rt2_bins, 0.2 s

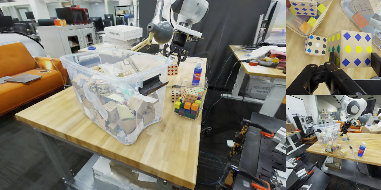R 599 -172 202, -5 53 -85, 76 57 31, 61. Camera 241 499 433, 56 -66 -49, -77 -64 -2

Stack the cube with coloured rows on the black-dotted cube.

0 128 128 116 131 127 123 189
